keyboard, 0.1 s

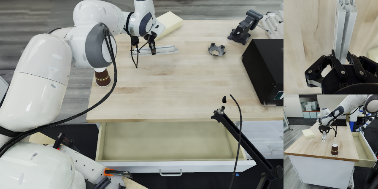R 67 763 839, 19 98 10, -14 -8 99, 39. Camera 831, 0 82 57, 100 0 0

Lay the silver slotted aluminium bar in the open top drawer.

> x39
